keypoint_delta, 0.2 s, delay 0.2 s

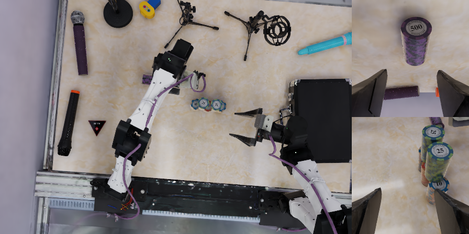R 201 1137 33, -96 16 24, 25 3 97, 66. L -73 1201 207, -16 99 3, -14 1 -99, 66. Camera 1281, 0 100 5, 100 0 0

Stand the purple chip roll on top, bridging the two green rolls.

L499500498498498489499503498
